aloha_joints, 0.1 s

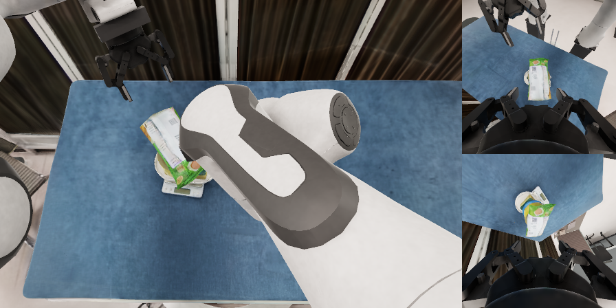R joints 5 -6 26 -140 73 155 60, 479 54 250, 30 59 -75, -72 65 23, 85. L joints 13 35 -17 -77 -11 82 99, 586 170 242, -48 -31 -82, -55 84 0, 85. Camera 184 -13 848, 39 1 -92, 3 -100 0
[0.222, 0.606, -0.298, -1.349, -0.188, 1.429, 1.732, 1.00, 0.084, -0.105, 0.446, -2.450, 1.276, 2.713, 1.043, 1.00]

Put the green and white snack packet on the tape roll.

done
